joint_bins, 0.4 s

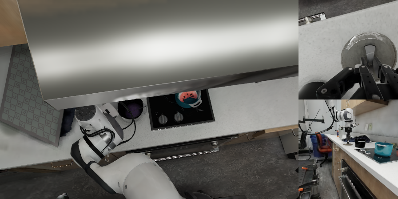R joints 17 26 13 -107 -8 132 46, 560 304 26, 0 0 -100, 22 98 0, 20. Camera 333 131 1084, 31 -4 -95, -15 -99 -1

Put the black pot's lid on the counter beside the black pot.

128 128 128 128 127 128 129 90
